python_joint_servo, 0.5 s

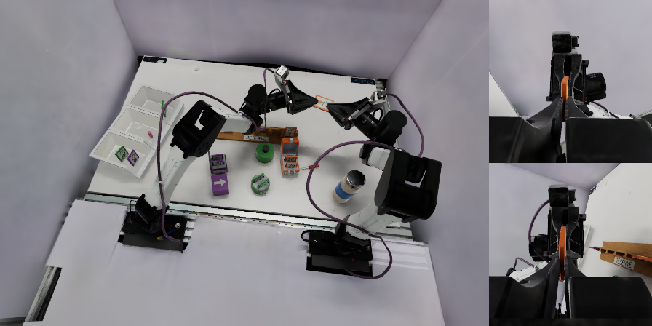R joints -13 91 38 57 -56 76, 389 -228 235, 73 68 3, 23 -20 -95, 5. L joints -38 139 94 63 35 -90, 410 -174 229, 26 -93 26, -24 20 95, 5. Camera -198 5 891, 47 3 -88, 11 -99 2
right.servo_j([-0.219, 1.581, 0.665, 1.000, -0.971, 1.332])
right.gripper.move(0.005)
left.servo_j([-0.661, 2.426, 1.643, 1.107, 0.616, -1.572])
left.gripper.move(0.005)

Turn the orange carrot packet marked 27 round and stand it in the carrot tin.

right.servo_j([-0.219, 1.581, 0.665, 0.997, -0.971, 1.332])
right.gripper.move(0.000)
left.servo_j([-0.655, 2.425, 1.632, 1.126, 0.621, -1.581])
left.gripper.move(0.020)
